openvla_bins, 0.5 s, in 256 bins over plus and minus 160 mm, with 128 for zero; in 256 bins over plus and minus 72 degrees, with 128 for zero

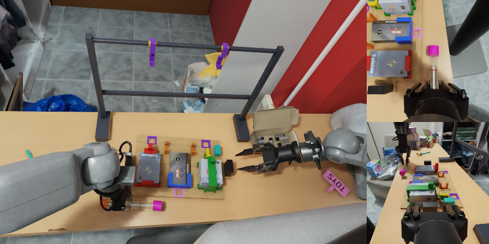R 187 134 904, -91 23 34, 0 -83 55, 51. L -162 255 830, 13 55 83, 0 83 -55, 21. Camera 873, 14 -55 -83

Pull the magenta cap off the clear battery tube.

128 128 128 128 128 128 142 130 121 118 128 128 128 23
